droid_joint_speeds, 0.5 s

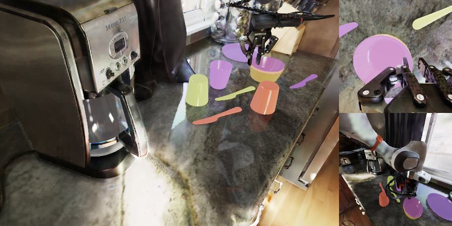R joints -20 16 -4 -114 -2 129 22, 539 -247 76, -6 -3 -100, 70 71 -6, 26. Camera 256 542 424, 52 -60 -60, -75 -67 1

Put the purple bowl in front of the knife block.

[0.00, 0.00, 0.00, 0.00, 0.00, 0.00, 0.00, 0.70]
